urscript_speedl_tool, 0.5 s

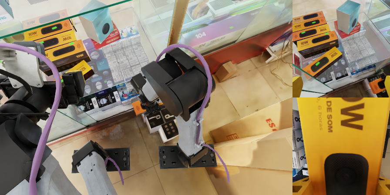R 30 758 258, 9 97 23, 39 18 -90, 58. L -216 339 182, -5 54 84, 100 2 5, 93. Camera 1137, 1 94 35, 100 -1 0

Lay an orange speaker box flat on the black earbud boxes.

speedl(in_tool([0.005, -0.008, 0.121, -0.05, 0.00, 0.11]), a=5) # right
rq_move(206) # right
speedl(in_tool([0.000, 0.000, 0.000, 0.00, 0.00, 0.00]), a=5) # left
rq_move(0) # left
